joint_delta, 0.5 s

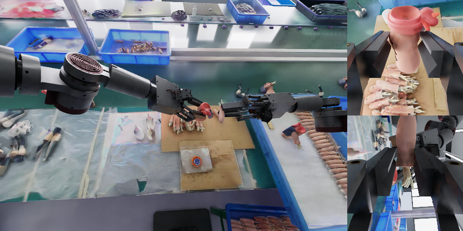R joints -16 74 -60 -49 -110 77 124, 441 -71 211, -6 100 -1, 9 2 100, 19. L joints -16 62 47 -86 -22 -16 -66, 475 -7 166, 14 -77 -62, -98 -4 -17, 31. Camera 205 115 563, 53 -6 -85, -5 -100 4

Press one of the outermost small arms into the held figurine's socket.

R500500500500500500500481 L447483552501488354573469
